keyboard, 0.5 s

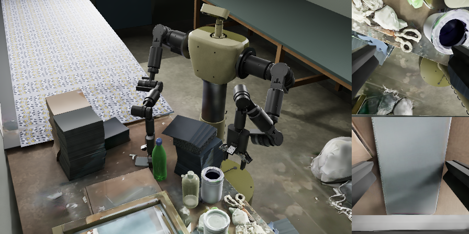R -136 1378 1560, 0 100 0, 4 0 100, 78. L 262 1108 1241, -1 100 3, -76 -3 65, 78. Camera 1385, 0 56 83, 100 0 0

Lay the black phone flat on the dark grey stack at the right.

R> a1 f5 s1
